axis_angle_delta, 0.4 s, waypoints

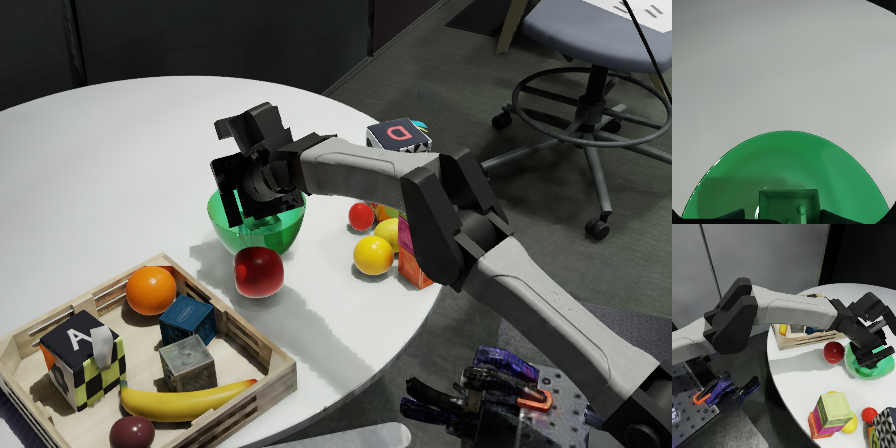R 587 -346 61, 54 -56 -63, -72 -70 1, 66. Camera 165 562 822, 24 -75 -62, -95 -30 0

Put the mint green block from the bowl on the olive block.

position: -0.2 -0.8 -0.8; rotation: 0.06 -0.03 1.00 1.1
